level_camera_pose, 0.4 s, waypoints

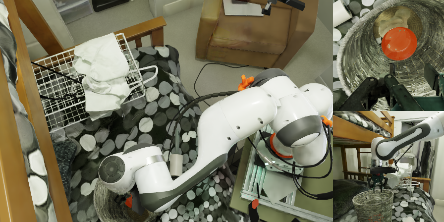R -128 977 71, 3 100 -6, -52 -4 -85, 48. Camera 1291, 0 93 36, 100 0 0
R468744268503600494448496415048

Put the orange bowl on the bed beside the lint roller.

R461748258500600500460500408048
